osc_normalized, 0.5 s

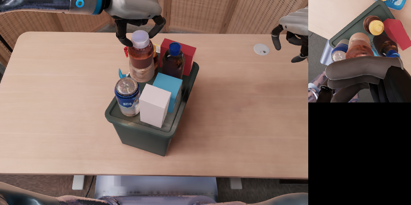R 400 -326 410, -19 7 -98, 86 49 -13, 41, tips -28 92 114, -46 129 133, -46 75 91, -54 66 71, -70 67 55. L 376 39 472, -9 -7 -99, 50 -87 1, 40, tips -4 91 120, 12 128 140, 18 75 88, 38 80 89, 57 85 83. Camera -1 -4 860, 48 1 -87, 3 -100 0

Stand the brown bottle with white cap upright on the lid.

[0.000, 0.000, 0.000, 0.000, 0.000, 0.000, 0.12, 0.000, 0.000, 0.000, 0.000, 0.000, 0.000, 0.000, 0.000, 0.000, 0.000, 0.000, 0.000, 0.000, 0.000, 0.000, 0.003, 0.001, -0.075, 0.000, 0.000, 0.000, 1.00, 0.000, 0.000, 0.000, 0.000, 0.000, 0.000, 0.000, 0.000, 0.000, 0.000, 0.000, 0.000, 0.000, 0.000, 0.000]
